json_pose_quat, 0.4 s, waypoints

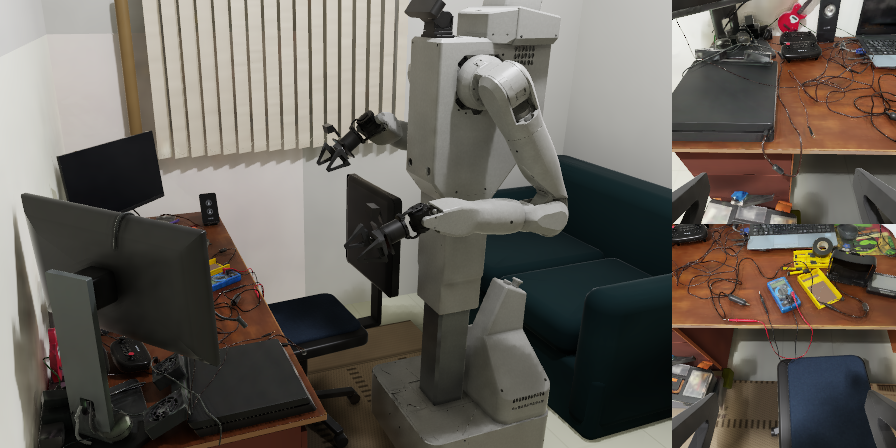R 366 -240 369, 79 4 -62, 2 -100 -3, 89. L 452 243 252, 94 0 -35, 0 -100 1, 89. Base. Camera 1020 1622 876, -33 -88 -34, -94 35 0
{"right": {"position": [0.366, -0.240, 0.369], "rotation": [0.018, -0.899, -0.004, -0.438], "gripper": 0.089}, "left": {"position": [0.452, 0.243, 0.252], "rotation": [0.003, 0.823, 0.004, 0.568], "gripper": 0.089}, "base": [0.000, 0.000, 0.000]}

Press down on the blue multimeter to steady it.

{"base": [0.020, -0.004, 0.000]}
